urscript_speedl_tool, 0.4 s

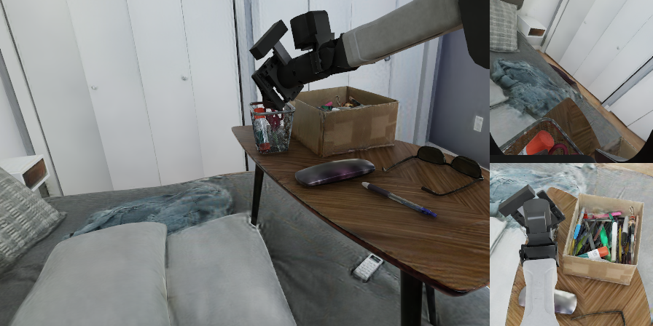R 59 176 802, -56 30 77, 60 -50 62, 55. Camera 304, -2 39 92, 100 6 0

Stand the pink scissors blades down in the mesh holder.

speedl(in_tool([-0.006, -0.004, -0.003, 0.03, -0.04, 0.01]), a=5)
rq_move(66)
